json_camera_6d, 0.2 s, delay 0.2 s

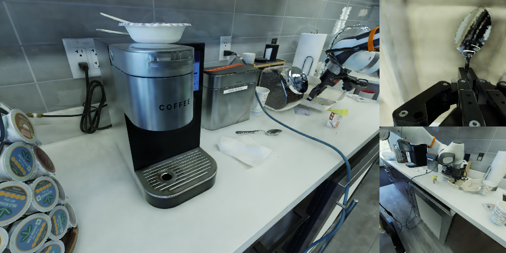R 617 -137 952, -27 64 71, -78 29 -56, 7. Camera 367, 1 -87 -49
{"arm": {"position": [0.617, -0.137, 0.952], "rotation": [0.564, 0.708, -0.425, -0.780, 0.288, -0.556], "gripper": 0.007}}

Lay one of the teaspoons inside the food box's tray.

{"arm": {"position": [0.612, -0.134, 0.960], "rotation": [0.546, 0.717, -0.434, -0.796, 0.282, -0.536], "gripper": 0.000}}
